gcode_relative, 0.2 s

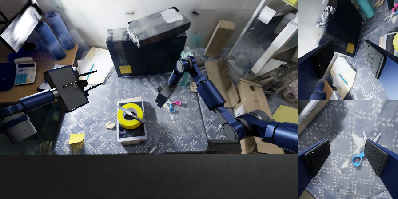R 541 -78 91, 9 15 -98, 81 -59 -2, 59. L 531 232 302, 75 -52 -41, -61 -32 -72, 49. Base. Head 0 57. Camera 120 2 776, 54 0 -84, 0 -100 0

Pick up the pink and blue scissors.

T1 G91 G1 X37.4 Y-50.8 Z-25.9 A0.8 B-1.9 C-2.2 S59.8
T2 G91 G1 X0.0 Y0.0 Z0.0 A0.0 B0.0 C0.0 S49.5
M100 (base) 0.0 0.0 -0.1
